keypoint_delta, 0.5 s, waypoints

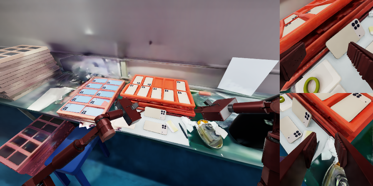R 349 449 374, -37 73 57, 84 0 55, 27. L -2 508 446, 61 47 64, 58 30 -76, 63. Base. Camera 646, 0 64 77, 100 0 0

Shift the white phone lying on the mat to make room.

R500500500497500497504500502 L510483485496523470517509489 B500500500
